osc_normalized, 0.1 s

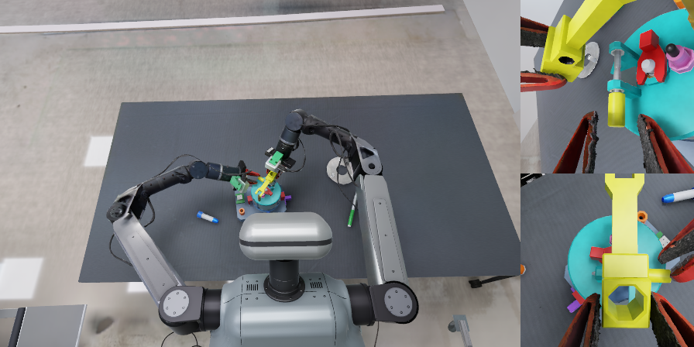R 442 2 224, -49 35 -80, 58 82 0, 28. L 444 67 188, 0 -87 -50, -57 41 -71, 27. Camera 23 44 1189, 40 1 -92, -3 -100 -2

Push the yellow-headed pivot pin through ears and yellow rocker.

[0.000, 0.000, 0.000, 0.000, 0.000, 0.000, 1.00, 0.001, -0.009, -0.005, -0.001, 0.001, -0.005, 0.38]
